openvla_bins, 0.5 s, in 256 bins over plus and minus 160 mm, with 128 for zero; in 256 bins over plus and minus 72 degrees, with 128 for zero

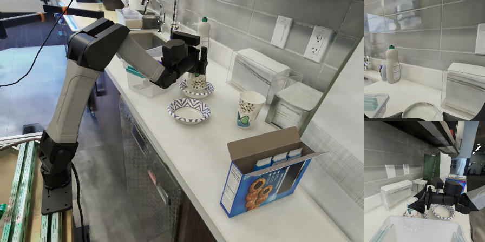R 67 -234 934, 51 -55 66, 86 34 -38, 63. Camera 463, 9 -82 -56

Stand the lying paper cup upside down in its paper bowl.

127 138 134 126 129 131 215
